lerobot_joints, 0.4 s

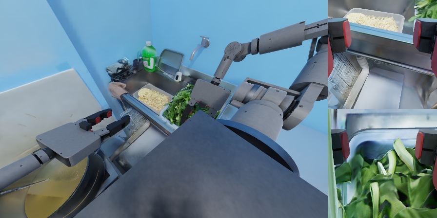R joints 84 22 68 105 -43 63 -106, 259 -407 275, -7 45 -89, 99 13 -1, 106. L joints 41 82 116 108 120 80 8, 551 -84 388, 35 -84 -42, -92 -38 -1, 106. Torso joints 493. Base. Head -42 50. Camera 122 -40 856, 48 -44 -76, -67 -74 0
{"right_j1.pos": 83.7, "right_j2.pos": 21.6, "right_j3.pos": 68.3, "right_j4.pos": 104.8, "right_j5.pos": -43.0, "right_j6.pos": 63.1, "right_j7.pos": -105.9, "right_grip.pos": 100, "left_j1.pos": 41.2, "left_j2.pos": 81.8, "left_j3.pos": 115.8, "left_j4.pos": 107.9, "left_j5.pos": 120.3, "left_j6.pos": 79.7, "left_j7.pos": 7.9, "left_grip.pos": 100, "t1.pos": 492.9, "forward.pos": 0.0, "left.pos": 0.0, "turn_left.pos": 0.0, "pan.pos": -41.9, "tilt.pos": 50.0}

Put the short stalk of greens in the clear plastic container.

{"right_j1.pos": 80.7, "right_j2.pos": 21.6, "right_j3.pos": 70.4, "right_j4.pos": 104.1, "right_j5.pos": -42.4, "right_j6.pos": 62.4, "right_j7.pos": -106.4, "right_grip.pos": 100, "left_j1.pos": 41.2, "left_j2.pos": 81.8, "left_j3.pos": 115.8, "left_j4.pos": 107.9, "left_j5.pos": 120.3, "left_j6.pos": 79.7, "left_j7.pos": 7.9, "left_grip.pos": 100, "t1.pos": 492.9, "forward.pos": 0.0, "left.pos": 0.0, "turn_left.pos": 0.0, "pan.pos": -41.9, "tilt.pos": 50.1}
